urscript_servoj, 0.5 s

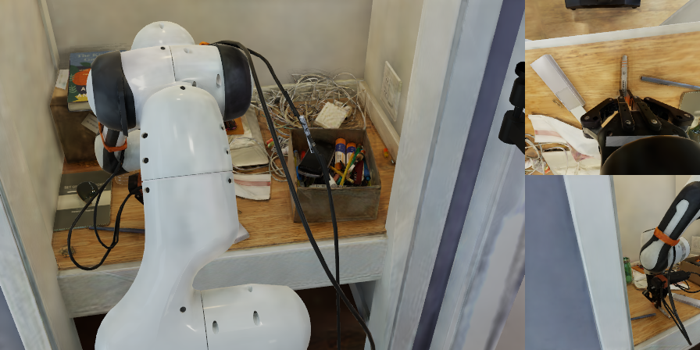R joints 7 39 4 -108 -7 144 16, 608 114 17, -4 -2 -100, -1 100 -2, 12. Camera -445 -40 961, 78 -5 -62, -7 -100 0
servoj([0.1157, 0.6754, 0.0690, -1.8842, -0.1273, 2.5115, 0.2808])
rq_move(219)

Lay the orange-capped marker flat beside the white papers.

servoj([0.1137, 0.6868, 0.0748, -1.8822, -0.1023, 2.5181, 0.2629])
rq_move(175)
